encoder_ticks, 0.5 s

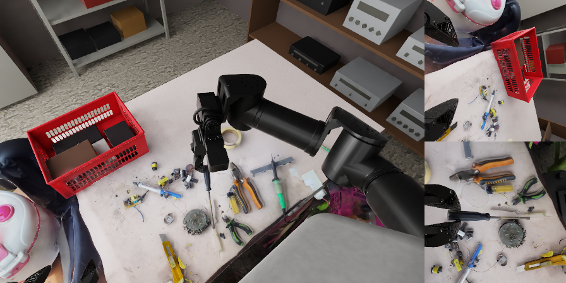R joints -70 -20 66 -62 19 -42 94, 495 -67 121, -7 8 -99, 19 98 6, 20. L joints 20 9 28 -154 -13 75 -54, 372 330 163, 77 -22 -59, -26 -96 2, 92. Camera 147 61 823, 52 -22 -83, -39 -92 0
1247,1823,2800,1344,2264,1566,3113,20,2279,2152,2365,294,1897,2897,1429,92

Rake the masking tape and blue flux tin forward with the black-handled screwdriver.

1254,1835,2795,1367,2261,1553,3115,0,2279,2152,2365,294,1897,2897,1429,92
